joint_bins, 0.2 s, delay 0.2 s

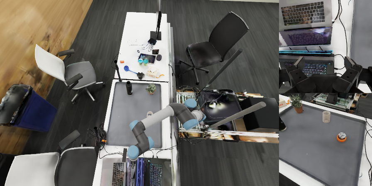R joints -146 -49 42 -87 -83 34, 563 574 301, 0 15 -99, 0 -99 -15, 85. Camera 519 569 1502, 3 -45 -89, -100 -7 0

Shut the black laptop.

128 128 129 128 128 128 254
